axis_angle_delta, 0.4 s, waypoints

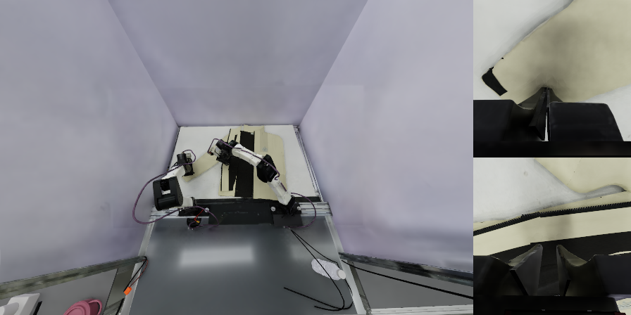R 328 93 76, 12 33 -93, 96 -28 2, 21. L 269 369 26, 43 12 -89, 21 -98 -3, 0. Camera -153 16 959, 51 0 -86, -1 -100 -1

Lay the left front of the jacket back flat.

right position: 0.3 0.4 -1.0; rotation: 0.31 0.68 0.67 1.5; gripper: 2.1
left position: -1.2 -0.8 -0.9; rotation: -0.55 0.82 -0.14 3.6
